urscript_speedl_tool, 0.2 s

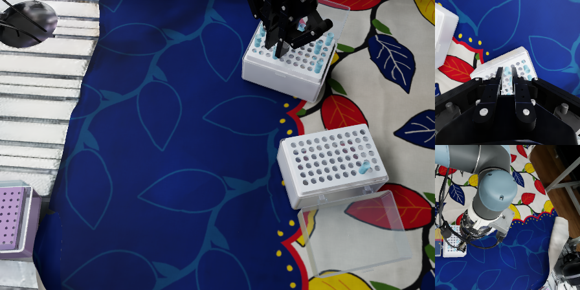R 83 476 398, 1 100 -1, -68 1 74, 17. Camera 564, 0 89 45, 100 0 0

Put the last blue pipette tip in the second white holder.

speedl(in_tool([-0.001, 0.002, -0.014, 0.00, 0.00, 0.00]), a=5)
rq_move(205)
